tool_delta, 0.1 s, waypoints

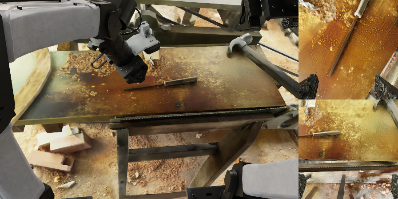R 235 248 362, -4 88 47, 99 0 10, 94. L -27 455 414, 33 91 25, 57 2 -82, 64. Camera 569, 3 82 57, 100 -3 0

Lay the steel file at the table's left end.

L536507527494506517499
